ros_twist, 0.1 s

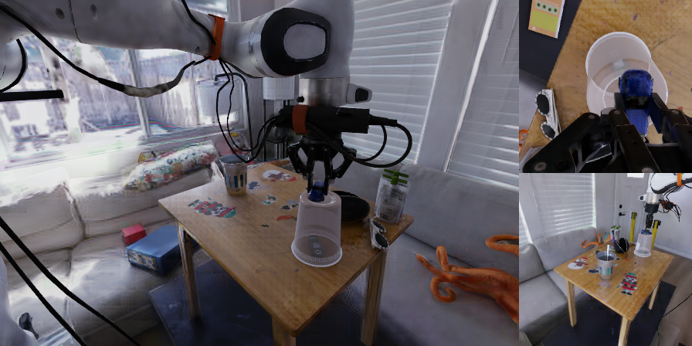R 547 -204 164, 1 -1 -100, -38 93 -1, 29. Camera 126 -458 399, 65 66 -39, 71 -71 -2

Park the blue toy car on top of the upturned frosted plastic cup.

twist: {linear: {x: 0.002, y: 0.000, z: -0.026}, angular: {x: 0.00, y: 0.00, z: 0.00}}
gripper: {position: 0.000}
